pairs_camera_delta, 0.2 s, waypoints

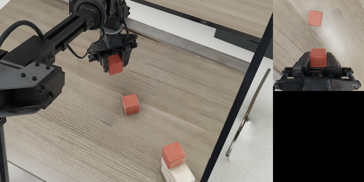R -47 -59 676, 0 59 81, -91 33 -24, 28. Camera 601, 0 -57 -82

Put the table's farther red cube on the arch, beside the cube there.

position x=+30 y=+27 z=-59 rotation rx=+0.5 ry=+1.4 rz=+0.2 grip=-11
